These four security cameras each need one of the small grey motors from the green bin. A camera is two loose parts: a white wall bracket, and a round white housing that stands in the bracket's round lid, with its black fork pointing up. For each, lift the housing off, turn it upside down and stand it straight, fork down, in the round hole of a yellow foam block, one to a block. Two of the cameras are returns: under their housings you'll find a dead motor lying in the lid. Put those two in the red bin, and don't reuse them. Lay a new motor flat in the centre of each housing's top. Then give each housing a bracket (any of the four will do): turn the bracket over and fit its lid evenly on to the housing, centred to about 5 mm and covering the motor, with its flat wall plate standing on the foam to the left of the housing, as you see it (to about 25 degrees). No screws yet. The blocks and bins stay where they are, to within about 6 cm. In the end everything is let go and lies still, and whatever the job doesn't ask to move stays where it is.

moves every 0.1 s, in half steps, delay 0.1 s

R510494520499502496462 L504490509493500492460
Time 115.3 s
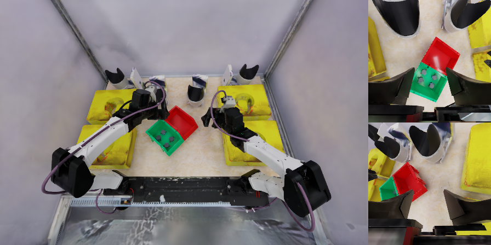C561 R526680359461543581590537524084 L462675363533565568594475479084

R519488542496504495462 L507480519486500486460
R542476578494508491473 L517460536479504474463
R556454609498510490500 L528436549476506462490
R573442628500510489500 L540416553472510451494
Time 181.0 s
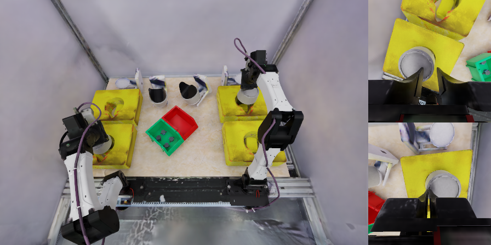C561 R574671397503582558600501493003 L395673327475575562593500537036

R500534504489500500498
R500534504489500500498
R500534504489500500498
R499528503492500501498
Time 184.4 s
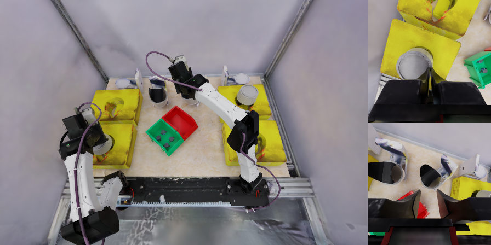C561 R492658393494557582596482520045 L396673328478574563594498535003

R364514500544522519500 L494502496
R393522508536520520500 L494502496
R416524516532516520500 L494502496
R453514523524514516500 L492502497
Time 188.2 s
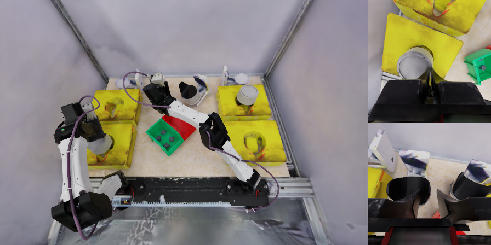C561 R464679403499537593599486506045 L395672330482584551593498536003

R494494524 L503478514513502501498
R494494522 L503478514513502501498
R494494517503498501500 L501478514513500501498
R494490511503500503500 L503478514513502501498
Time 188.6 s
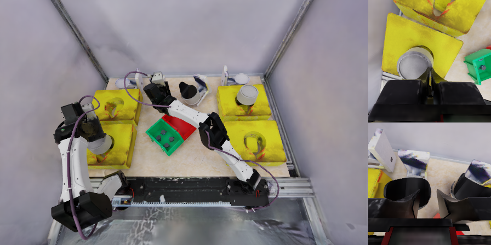C561 R464680404499536593599486506045 L395672330482584551593498536003

R493488509 L503478514513500501498
R495488509 L501480513513500499498
R495488509 L501482514511502500498
R495488509 L500488515508502499498
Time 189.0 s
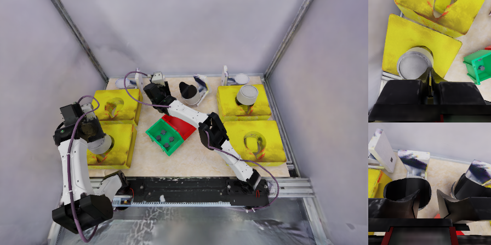C561 R464680405499536593599486506045 L395671329482583553593497537003

R495488509 L500488515506502500498
R496490506 L499490513506502500498
R500496504 L499490513506502500498
L498490512
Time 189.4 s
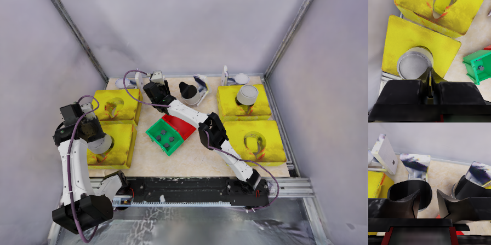C561 R463678405499535594599488506045 L396671330482582554593497536003

R503504501 L497492510
L498494505
L497494503
L496494501
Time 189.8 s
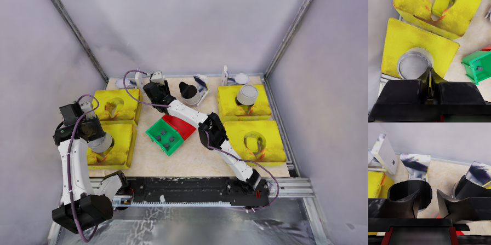C561 R463679406499535594599488506045 L396670331483581555593496535003

L498496501
hold
hold
hold
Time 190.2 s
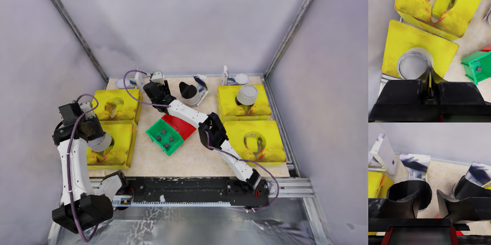C561 R463679406499535594599487506045 L395670331483581556593496535003

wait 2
L495496498495498504498
L493492499491496506498
L493494499487496505498
L494502496484496504498
L501512493484498502498
L501516491481498501498
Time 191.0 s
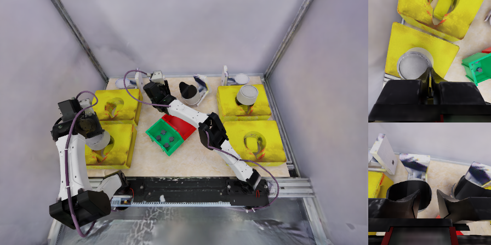C561 R463679406499535594599487506045 L394668333481582554593498536003

L503518490485498500498
L505518491488498498498
L509520490493498499498
L508516488495500498498
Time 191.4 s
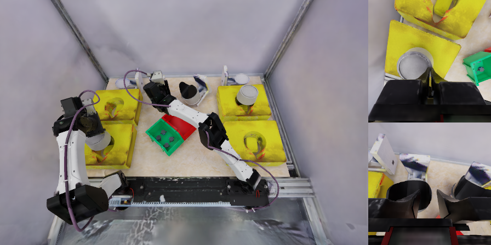C561 R463679406499535594599487506045 L394670334482585550593499536003

L506516489493498499498
L506516487493498499498
L506516487493498499498
L506516487493498499498
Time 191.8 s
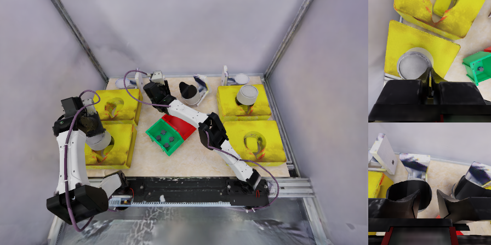C561 R463679406499535594599487506045 L395670334482585550594499535003

L506516487493498499498
L504516488493498499498
L504516488493500499498
L504514490
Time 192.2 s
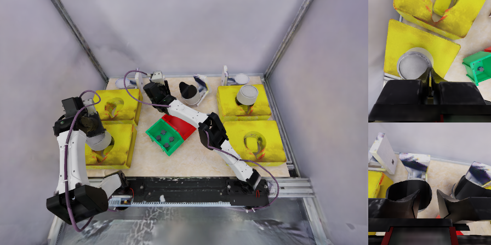C561 R463679406499535594599487506045 L395671334482585549593499536003

L503508492
L500504496
hold
hold
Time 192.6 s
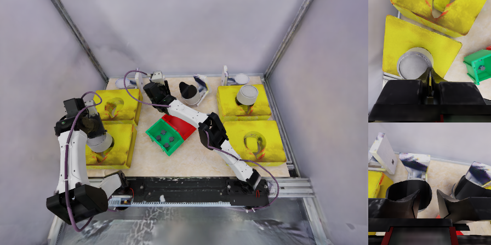C561 R463679406499535594599487506045 L395672333483586548593499536003

hold
L497502499
L498504501
L498508501498500501498
L499508503
L497510503497500499498
L497512503
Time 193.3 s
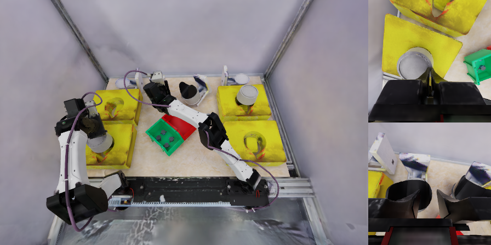C561 R463679406499535594599487506045 L396673332483587547593499536003

L497514503
L498516505495500498498
L500500500500500500498
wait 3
R500498500500500500460 L500500500500500500517
R500498500500500500460 L500500500500500500517
R500498500500500500467 L500500500500500500515
R500498500500500500486
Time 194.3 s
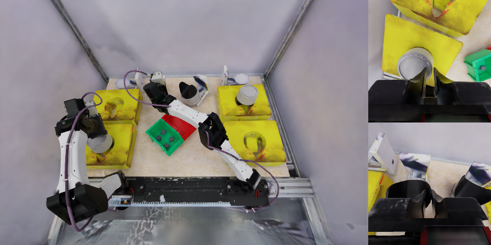C561 R463679406499535594599487506014 L395673332483587547593499536018

R500498500500500500486
R500498500500500500486
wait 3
L504476494512500504500
L506450487523500508500
R503490497499500496490 L516418502527502498516
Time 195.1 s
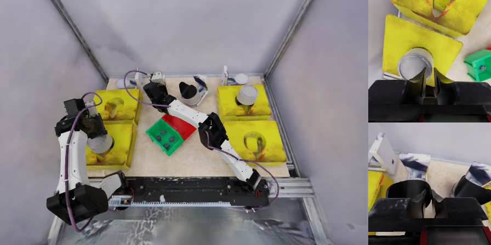C561 R463679406499535594599487506014 L395672332482585549593499536019

R505482496496500495490 L523400521524504484516
R505470496496500495490 L543412554506508457511
R503460497 L563430576497514432500
R511440500502504510490 L576454584487520415500
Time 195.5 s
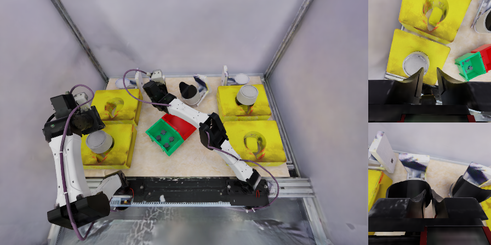C561 R464676405499537593599485507014 L398656336487579560594491533034

R520428501504506520490 L585456583486522406500
R526394500509510539490 L584434581494522403500
R533342502518512562490 L583408585505520403500
R540292499526516580490 L578402587509520404500
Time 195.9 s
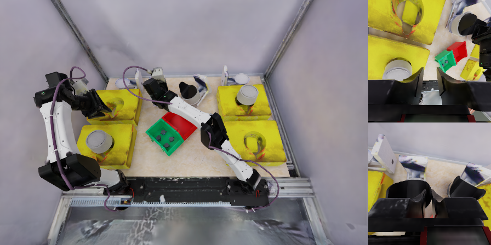C561 R466673404499539592599488506014 L405652352524581553586457528034

R544262497531518595490 L574404589508520402500
R540266497532518608490 L570404590508522400500
R537294496529514611490 L568400589509524399500
R526344496524510613490 L568398585513528404500
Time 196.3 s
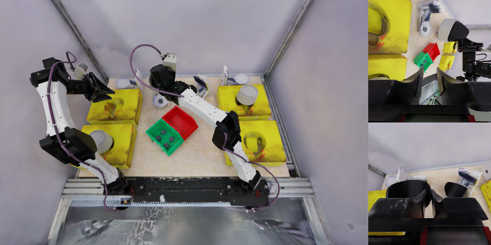C561 R473647403495530595597523498014 L411641369557563553564425519034

R518378497521506617490 L575394580519530408500
R502420499516500621490 L579396542519526430500
R488440498515494623490 L585398507520524449500
R474468493513488624490 L565420491518516469500
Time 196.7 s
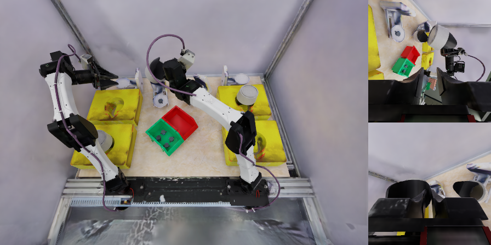C561 R478639403489523597578562494014 L419633382579536550535407510034

R463484487512484622490 L542446487512508480500
R442506467508478617490 L525456486510504487500
R425518452506472612490 L517462489511506489500
R423512436507470605490 L514466488510506492500
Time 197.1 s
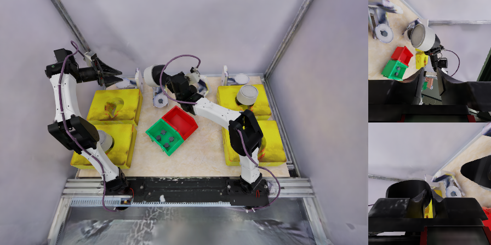C561 R475655400477522595546588491014 L424629383582529550529405507034

R424504427509470598490 L516468485508508493500
R425482420511470588490 L517470483507508491500
R430472420512470579490 L517470483505508491500
R447446442516478567490 L515472483506508493500
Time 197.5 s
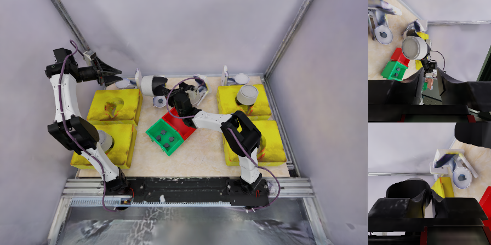C561 R467665390461515591515598490014 L424628383582527550528404506034

R463422461519484557490 L512478487505506496500
R477422479518492545490 L507484491
R487434488516494535490 L504488494
R489454489512494525490 L500490496
